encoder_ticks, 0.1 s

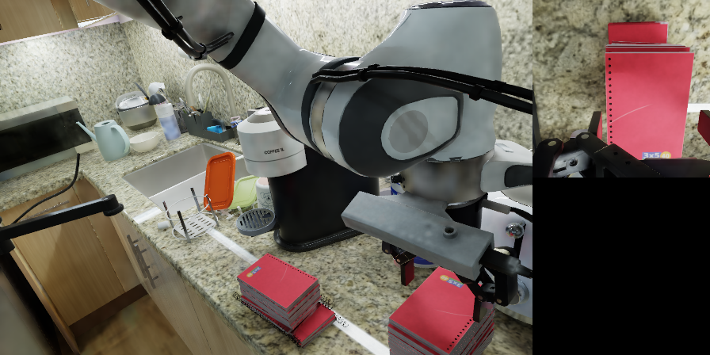R joints -9 34 -5 -104 4 138 -19, 628 -160 124, -1 0 -100, -2 100 0, 88. Camera 302 -333 498, 48 76 -43, 77 -60 -20
1942,2436,1985,860,2094,3624,1831,88

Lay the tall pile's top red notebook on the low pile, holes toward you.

1947,2438,1981,860,2093,3627,1834,88
